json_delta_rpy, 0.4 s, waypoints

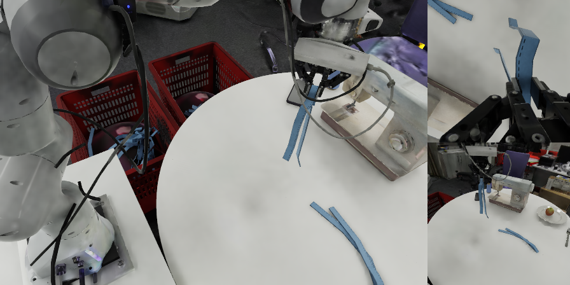R 635 -62 359, 1 3 -100, -58 81 1, 19. Camera 144 -432 843, 31 55 -77, 87 -49 0

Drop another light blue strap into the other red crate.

{"arm": {"position": {"x": -2.5, "y": 145.8, "z": 4.6}, "rotation": {"roll": 2.5, "pitch": -4.8, "yaw": 3.3}, "grip": 0.00}}
